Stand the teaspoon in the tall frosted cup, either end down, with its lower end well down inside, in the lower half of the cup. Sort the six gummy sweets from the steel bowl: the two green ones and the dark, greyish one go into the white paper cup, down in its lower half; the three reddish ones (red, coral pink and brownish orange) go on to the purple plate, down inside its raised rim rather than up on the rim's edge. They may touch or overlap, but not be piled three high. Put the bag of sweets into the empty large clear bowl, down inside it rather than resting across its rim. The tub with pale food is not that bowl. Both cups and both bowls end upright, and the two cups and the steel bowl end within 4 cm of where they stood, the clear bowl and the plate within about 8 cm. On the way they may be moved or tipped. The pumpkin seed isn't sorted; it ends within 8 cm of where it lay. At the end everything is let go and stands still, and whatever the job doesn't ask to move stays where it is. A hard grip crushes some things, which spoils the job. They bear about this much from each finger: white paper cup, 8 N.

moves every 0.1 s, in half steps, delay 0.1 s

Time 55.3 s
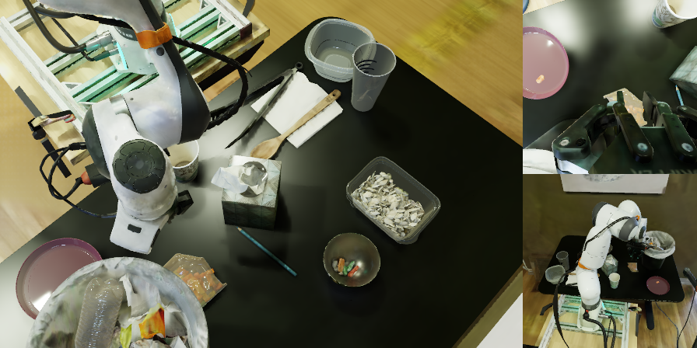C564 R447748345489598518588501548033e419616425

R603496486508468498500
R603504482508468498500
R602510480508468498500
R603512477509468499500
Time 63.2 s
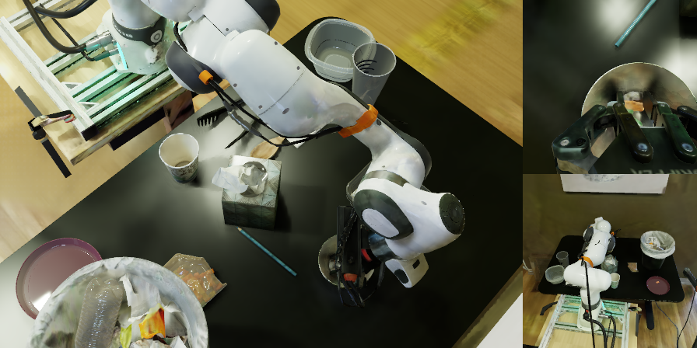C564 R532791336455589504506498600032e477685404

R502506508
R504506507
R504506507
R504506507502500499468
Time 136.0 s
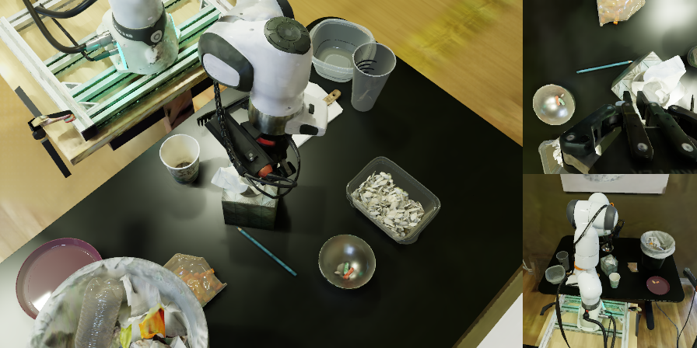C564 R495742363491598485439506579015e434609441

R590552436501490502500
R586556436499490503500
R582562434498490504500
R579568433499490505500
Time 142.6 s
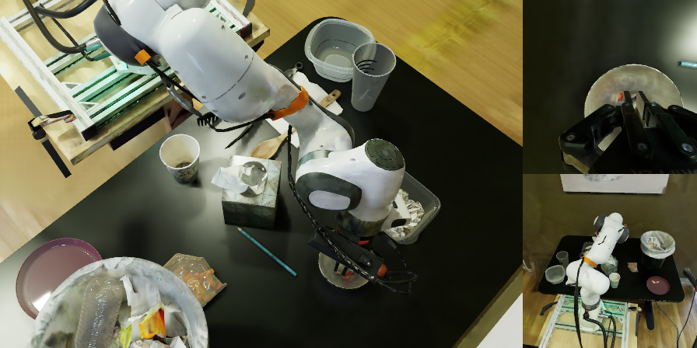C564 R535786332490596476416505554015e455658397

R520530479
R520530479
R520530479
R521530481
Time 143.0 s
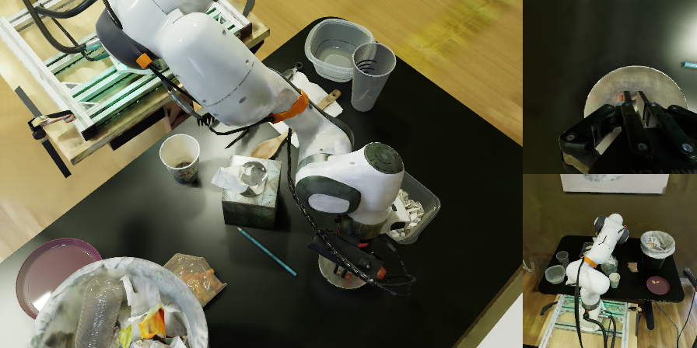C564 R535788332490596476416505554015e455659396

R521532481
R521532481
R520532479
R520528479
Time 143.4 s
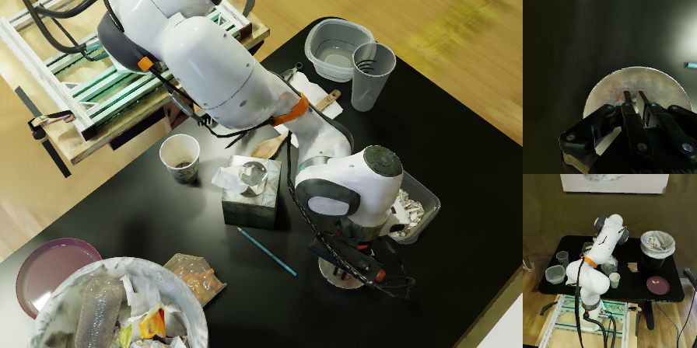C564 R535790331490597476416505554015e456660396

R519524482
R520522483
R520520483
R520518483
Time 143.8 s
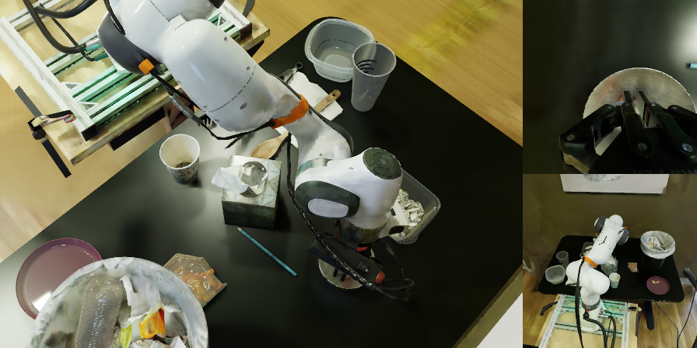C564 R535791331491597476416505554015e456662396

R520518483
R515518486
R511514491
R506508494
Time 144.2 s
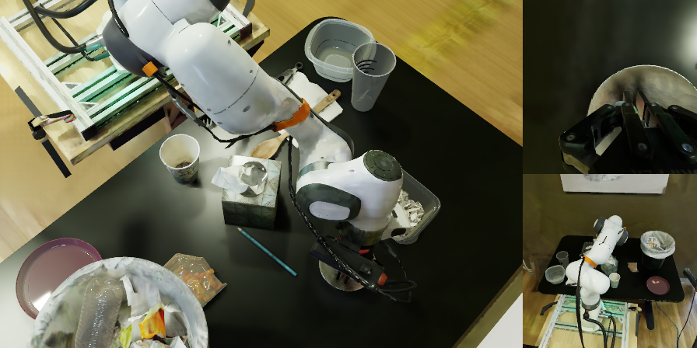C564 R537792329492596474416507553015e457663396

R502502496
hold
R497504502
R497504502
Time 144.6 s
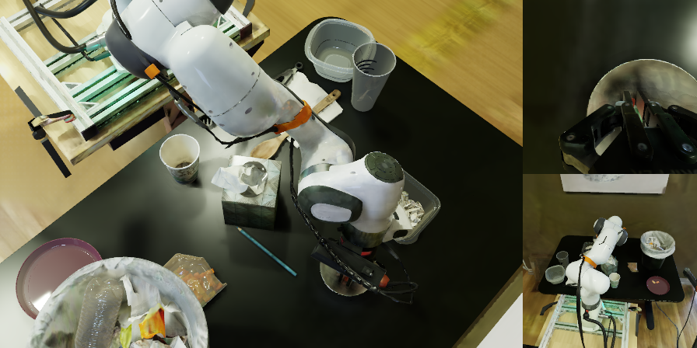C564 R538792328493596474416508553015e458664396

R497504502
R497504502501500502485
R497504502501500502485
R497502502501500502488
R497500502500500500493
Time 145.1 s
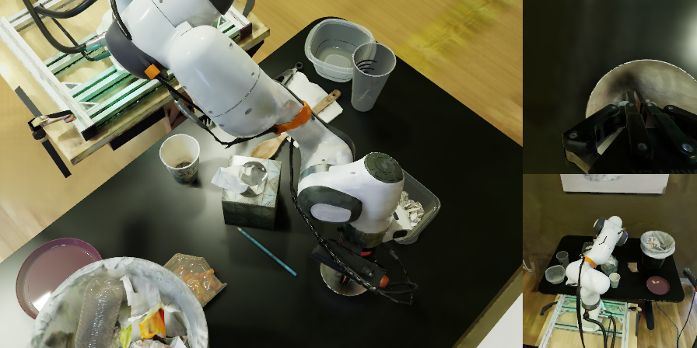C564 R538793328493596474416508553007e458664395

R497500502500500500493
R497500502500500500493
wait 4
R500480507
R501458513
R504436523506500499493
R505412532511500498493
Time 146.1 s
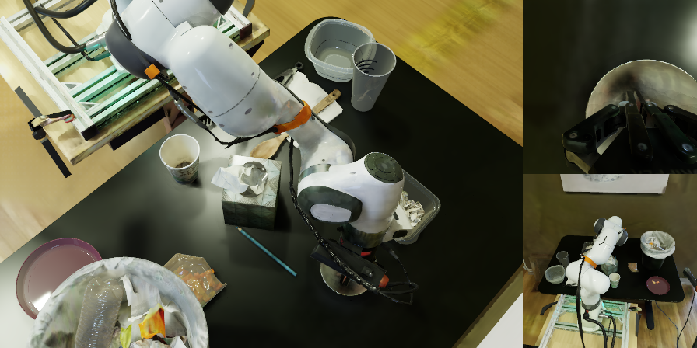C564 R538792329493596474416508553007e458664395

R506398543522502494493
R500392551534502494493
R495398556542502492493
R495406559546500492493
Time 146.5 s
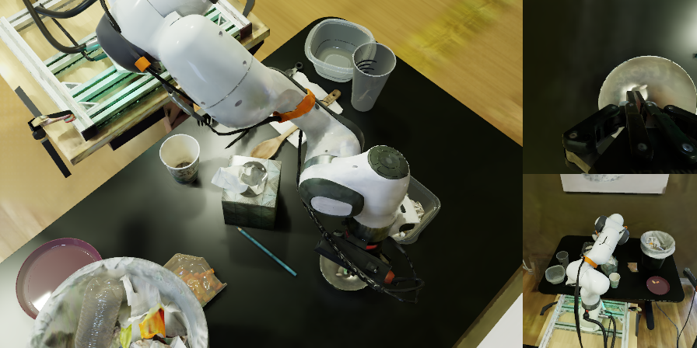C564 R541783332497598483417507555007e454660395

R494430550535500493493
R494450538524498498493
R497466530514498501493
R498472529508496502493
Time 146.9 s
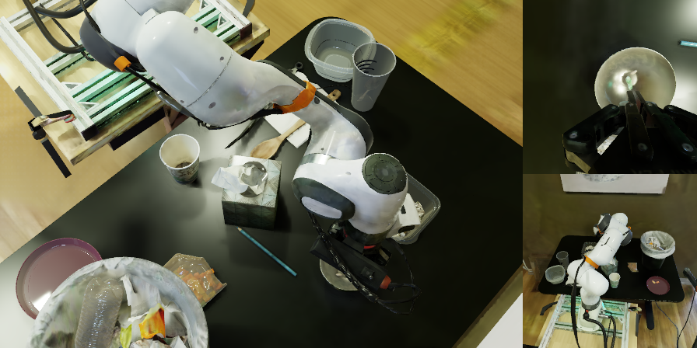C564 R540776335501600497418503556007e449657394

R500474528508498502493
R501474525508498502493
R497474518505498501493
R493478508
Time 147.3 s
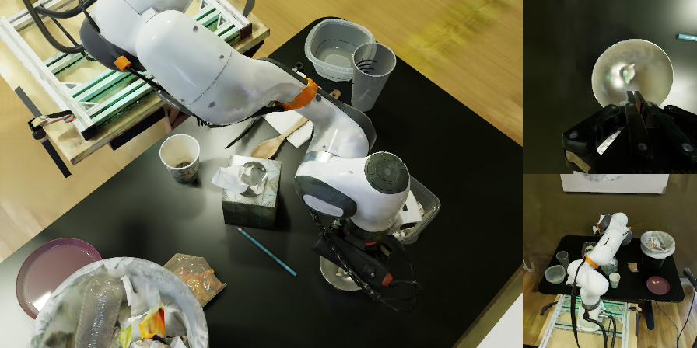C564 R541775338501600500417501556007e449657394

R492484502
R492494502
R497500502
hold
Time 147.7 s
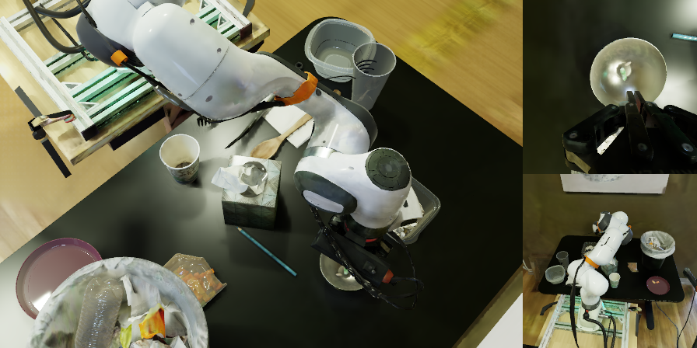C564 R540772339500600500417500555007e448655395

hold
R503502498
R502502496
R502500496
R502500496
R502500496
R502500496
R502500496
R502500496
R502500496
R502500496
R502500496
R502500496
R478490499500516500493
R454478501500530500493
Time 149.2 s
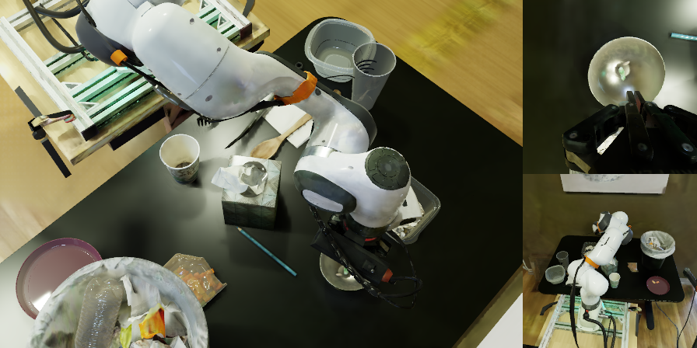C564 R540773339500600500417500556007e447654395

R429468505500542500493
R408462512500550500493
R396462521498552501493
R392464528499554503493
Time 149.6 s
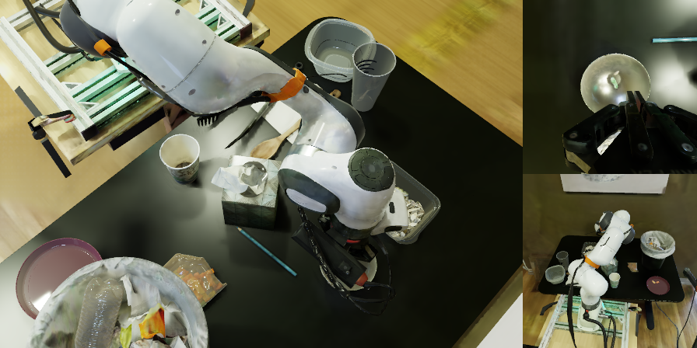C564 R532769337501600501430500571007e442649396

R392468533499554503493
R392472533499554503493
R392476533498554501493
R389478532498554501493
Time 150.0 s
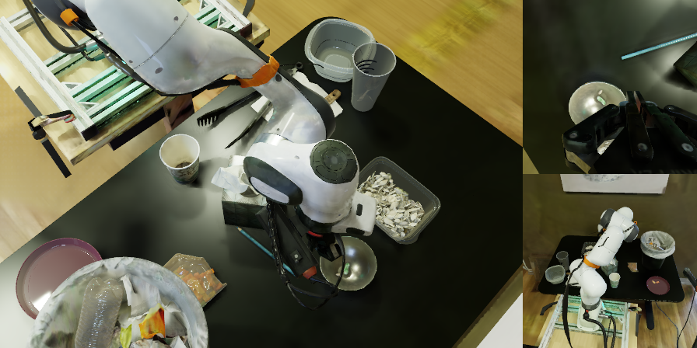C564 R517765338501600501451500587007e434640400

R389480532498554501493
R391480531499554503493
R394482532499554503493
R395482531499554503493
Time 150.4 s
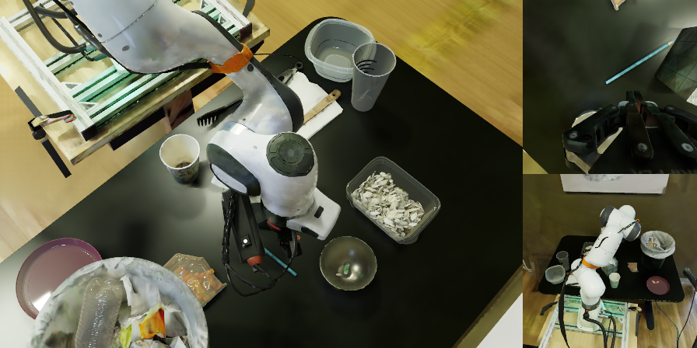C564 R502762340501600501477499597007e428631406

R395484531498554501493
R394486529498554501493
R396488528497554502493
R396490528497554502493
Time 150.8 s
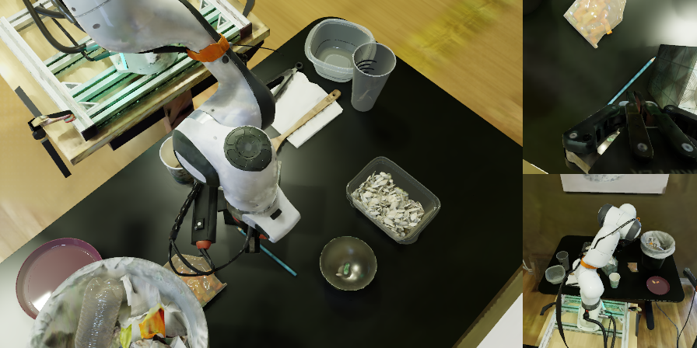C564 R485761342501600501508499600007e423624413

R399492529498554501493
R400492528498554501493
R399494526499554503493
R400496523499554503493
